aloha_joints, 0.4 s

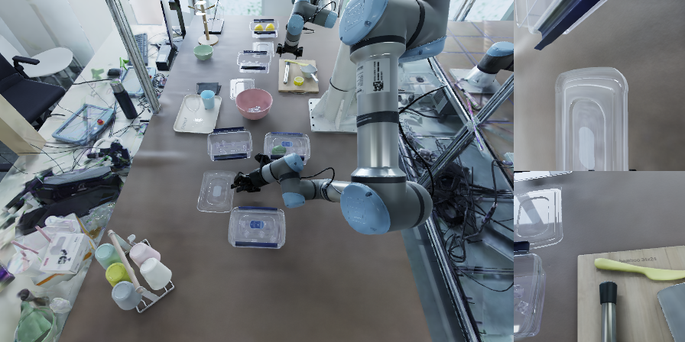R joints 16 -75 130 -132 92 172, 247 -353 140, 2 -51 -86, -99 10 -8, 88. L joints -26 -83 -90 -157 -60 21, 489 510 37, 76 -2 -64, -64 1 -76, 32. Camera 368 1123 1015, 3 -59 -81, -100 -4 0
[-0.457, -1.451, -1.571, -2.735, -1.053, 0.375, 0.37, 0.277, -1.303, 2.271, -2.303, 1.611, 3.005, 1.00]

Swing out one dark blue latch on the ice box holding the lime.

[-0.459, -1.396, -1.669, -2.693, -1.055, 0.378, 0.37, 0.277, -1.303, 2.271, -2.303, 1.611, 3.005, 1.00]
